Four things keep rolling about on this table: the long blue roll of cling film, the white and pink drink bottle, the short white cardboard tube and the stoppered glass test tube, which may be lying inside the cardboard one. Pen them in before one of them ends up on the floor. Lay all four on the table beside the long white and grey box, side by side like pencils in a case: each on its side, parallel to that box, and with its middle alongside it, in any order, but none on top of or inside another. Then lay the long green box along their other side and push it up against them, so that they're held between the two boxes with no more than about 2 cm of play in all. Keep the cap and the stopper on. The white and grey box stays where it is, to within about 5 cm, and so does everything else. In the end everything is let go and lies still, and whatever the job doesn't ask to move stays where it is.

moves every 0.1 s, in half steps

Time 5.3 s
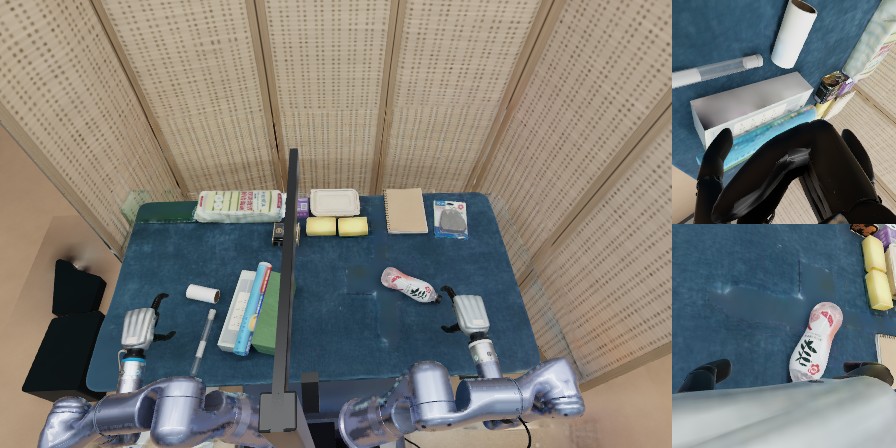C555 R585774365446575538501455589097e612702291 L387775362561557555484441579096e377715285

L511500503501506506500
L522502506505514513500
L535502510508522518495
L544504512508526523495
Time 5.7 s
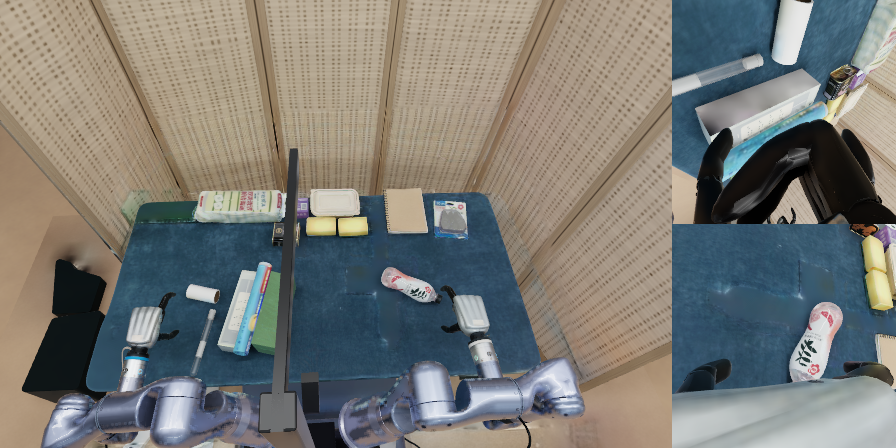C555 R585774365446575538501455589097e612702291 L392776364560562551499437578095e377716287

L546502513508528523495
L546502513508528523500
L546504513509526525500
L546504513508528523500
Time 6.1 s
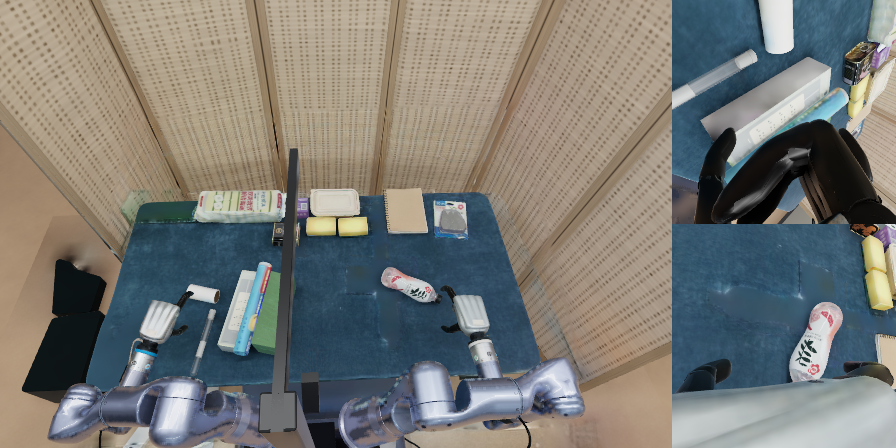C555 R585774365446575538501455589097e612702291 L400776366558569543526435571090e379718292

L546504513508528523494
L545502514509528525494
L548502512508528523495
L546502513508528523500
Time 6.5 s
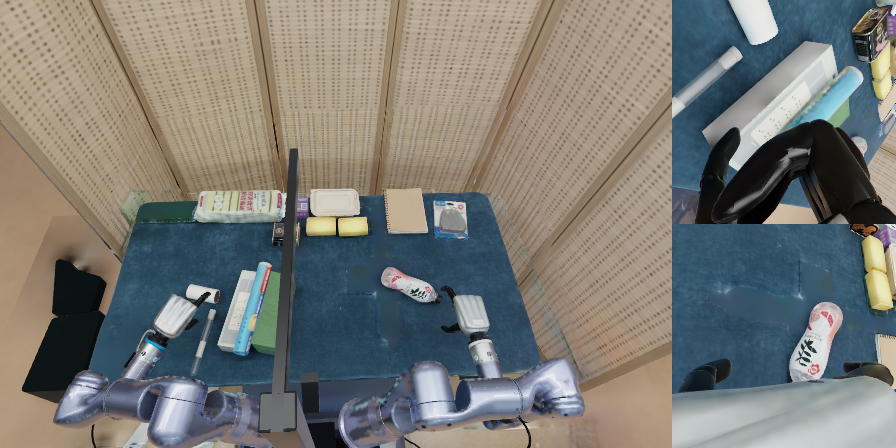C555 R585774365446575538501455589097e612702291 L410777369553577537550437560082e379718299

L544502512509528525495
L542502513509528525500
L544504512507528524500
L542504513508526526500
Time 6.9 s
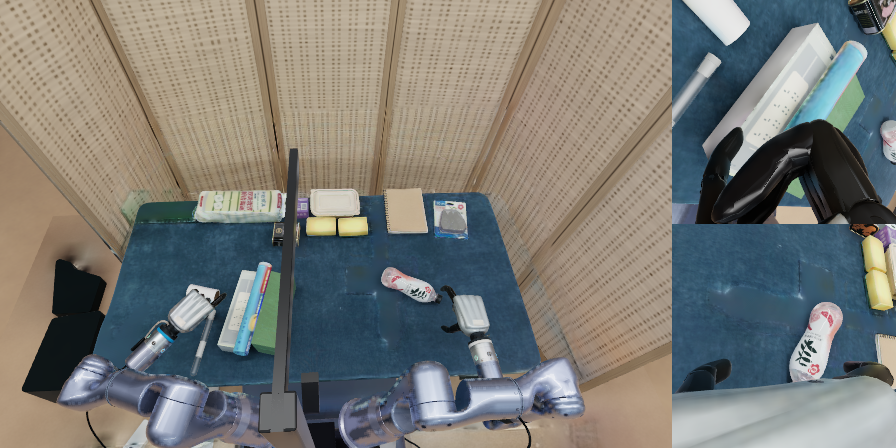C555 R585774365446575538501455589097e612702291 L418778371545583533571445544077e381716306

L542504513509526525495
L544504512509528525495
L542506513508528526500
L542506513508528526500
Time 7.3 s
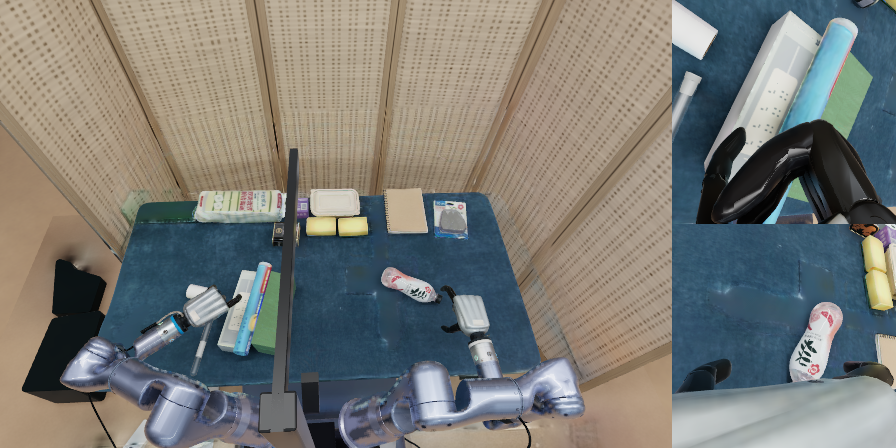C555 R585774365446575538501455589097e612702291 L427779374535588530587457525071e382711314

L544508512508528526500
L543508510508528526500
L541510511509526525500
L536512511508524523500
